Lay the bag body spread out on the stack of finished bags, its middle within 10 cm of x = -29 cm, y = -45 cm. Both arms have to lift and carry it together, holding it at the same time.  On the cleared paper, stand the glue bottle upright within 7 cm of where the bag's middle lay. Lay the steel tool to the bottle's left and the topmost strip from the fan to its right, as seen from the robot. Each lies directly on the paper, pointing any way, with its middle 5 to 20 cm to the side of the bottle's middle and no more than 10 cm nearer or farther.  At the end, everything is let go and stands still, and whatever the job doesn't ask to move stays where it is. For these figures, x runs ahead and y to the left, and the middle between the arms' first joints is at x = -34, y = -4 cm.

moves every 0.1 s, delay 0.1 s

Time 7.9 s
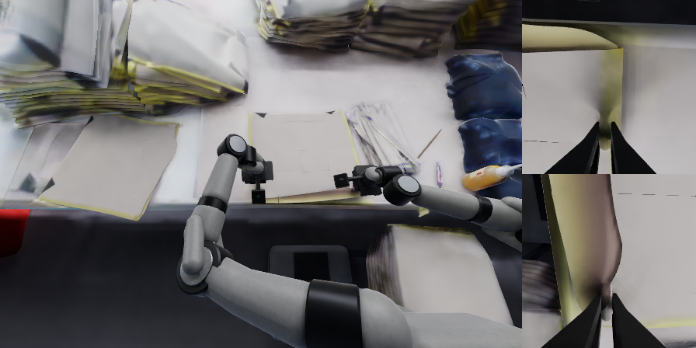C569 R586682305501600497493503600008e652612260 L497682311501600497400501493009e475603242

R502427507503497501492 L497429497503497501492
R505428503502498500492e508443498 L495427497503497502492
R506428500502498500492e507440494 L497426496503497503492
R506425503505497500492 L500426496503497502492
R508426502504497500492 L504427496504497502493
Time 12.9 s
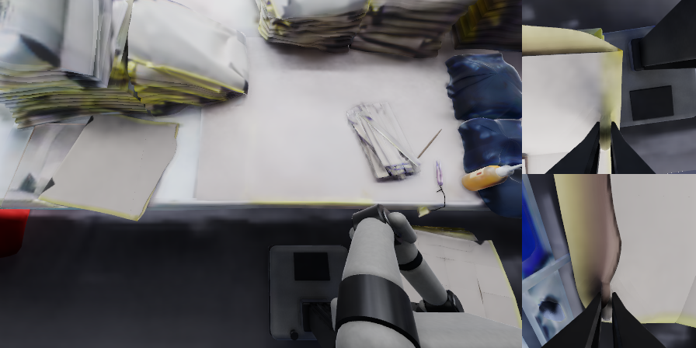C569 R709701175494595468512533594012e676581213 L622706198495594468401500515012e562617263

R501503507501500499525 L501501505501499500526
R500503507501499500506 L503500506502499500506
R500502507 L503500507
R499502508 L503499507
R500502506 L503499505
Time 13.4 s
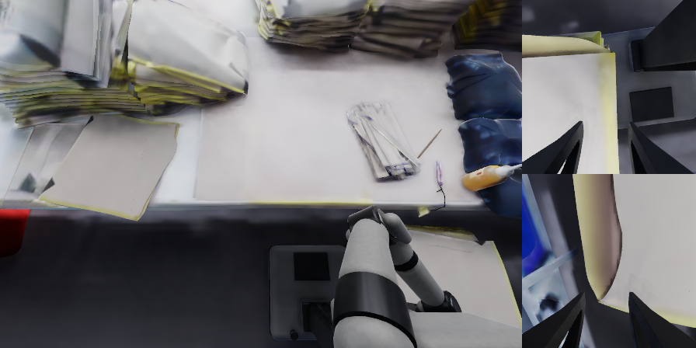C569 R710702175495595468512532594039e676582213 L621707198495594467401500514040e560619263

R500501505 L501500504
R500500503 L500501502
R500500502
hold
hold
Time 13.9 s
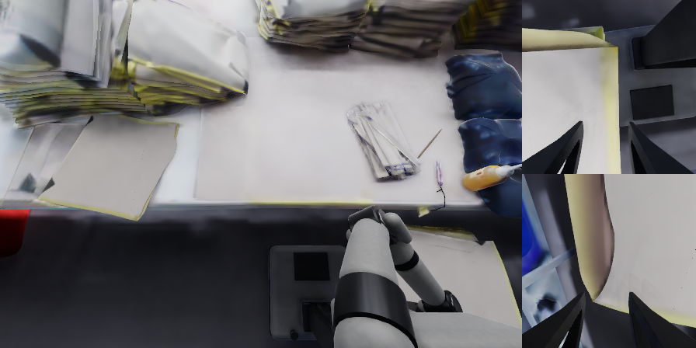C569 R710702177496595469512531594039e676581213 L622707199495595468401500514040e560618263

R500495501 L500494504
R499490503 L500489508
R498481509501500499500 L497480519e483491511
R497474513502499498500 L489477528502499501500e475485515
R497467524504495496540 L481473542505497500500
R495463531505492494540 L475469550507497500500
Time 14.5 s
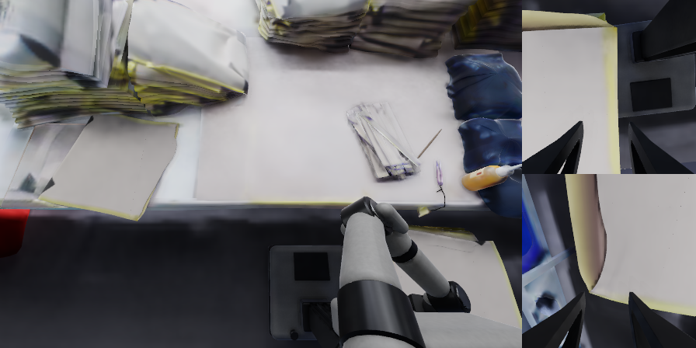C569 R708695182497595470510531595046e673571205 L621697207497595470401501513040e554612267

R493463543509488491537 L469469560510496501500
R490464547511485490517e468466458 L462473562512495501500
R487467549513482489507e470474468 L459474561512495501500
R486471545511480487500 L460474561512494500500e445458496
R481474546512480488500 L456476555510495500500e442462488
